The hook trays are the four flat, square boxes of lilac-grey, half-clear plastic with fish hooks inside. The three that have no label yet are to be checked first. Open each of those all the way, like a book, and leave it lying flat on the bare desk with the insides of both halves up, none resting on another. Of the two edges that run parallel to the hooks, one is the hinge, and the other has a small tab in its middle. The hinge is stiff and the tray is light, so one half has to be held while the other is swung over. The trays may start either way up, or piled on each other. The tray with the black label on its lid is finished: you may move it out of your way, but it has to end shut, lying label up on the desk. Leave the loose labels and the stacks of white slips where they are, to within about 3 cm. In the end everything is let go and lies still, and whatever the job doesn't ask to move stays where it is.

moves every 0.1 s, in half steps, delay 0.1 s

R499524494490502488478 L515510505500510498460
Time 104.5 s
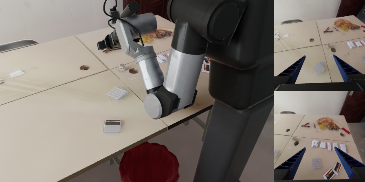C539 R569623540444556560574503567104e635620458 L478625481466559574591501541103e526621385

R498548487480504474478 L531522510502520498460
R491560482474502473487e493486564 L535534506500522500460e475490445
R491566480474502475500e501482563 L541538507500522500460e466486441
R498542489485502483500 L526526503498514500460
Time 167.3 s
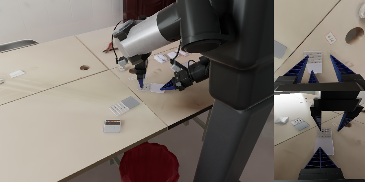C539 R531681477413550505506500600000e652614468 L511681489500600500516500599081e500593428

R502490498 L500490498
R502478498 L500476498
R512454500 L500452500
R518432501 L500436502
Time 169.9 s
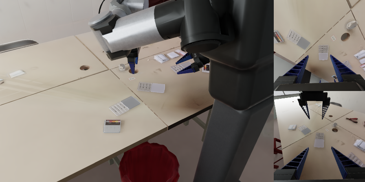C539 R548653481414550505506500600082e673600475 L501653478500600500516500599081e483582416

hold
hold
hold
hold
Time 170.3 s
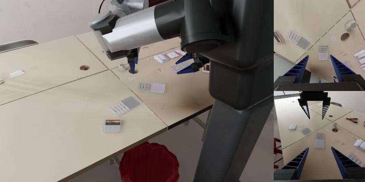C539 R548653481414550505506500600082e672600475 L501653478500600500516500599081e483582416

hold
hold
hold
hold
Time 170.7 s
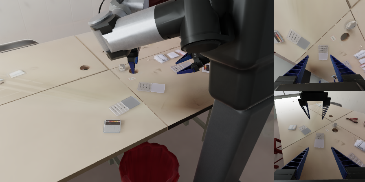C539 R548653481414550505506500600082e672600475 L501652478500600500516500599081e483581416

hold
hold
hold
hold
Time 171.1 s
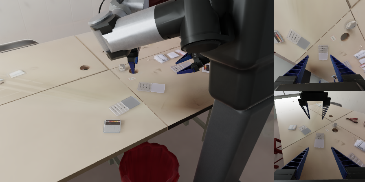C539 R548653481414550505506500600082e672600475 L501653478500600500516500599081e483581416

done
